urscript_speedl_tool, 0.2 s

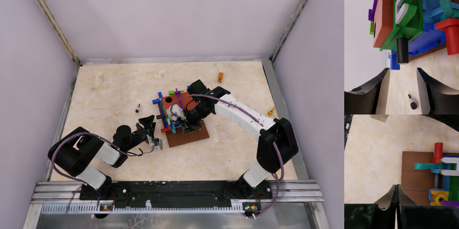R 20 800 371, -67 70 -24, -29 5 96, 0. L -112 857 453, 75 19 63, 9 92 -38, 39. Camera 945, -3 87 49, 100 3 0

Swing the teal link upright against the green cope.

speedl(in_tool([-0.004, -0.017, 0.054, 0.00, -0.02, 0.01]), a=5) # right
rq_move(255) # right
speedl(in_tool([0.000, 0.000, 0.000, 0.00, 0.00, 0.00]), a=5) # left
rq_move(137) # left
